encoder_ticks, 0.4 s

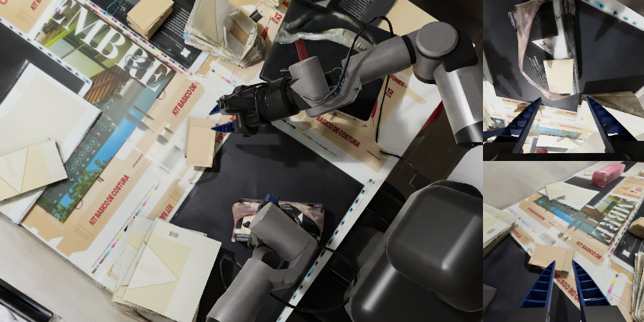R joints -61 -56 63 -98 124 -31 113, 527 -43 101, 56 56 -61, 68 -73 -4, 34. L joints -112 61 -96 -130 -89 -69 -23, 290 113 134, 12 5 -99, -35 94 1, 91. Camera 354 109 1352, 5 -8 -100, -82 -57 1
1354,1406,2760,930,3461,1697,3333,34,769,2739,952,568,1041,1259,1781,91

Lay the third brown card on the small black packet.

1360,1409,2748,922,3466,1696,3333,34,765,2739,947,568,1042,1262,1782,92
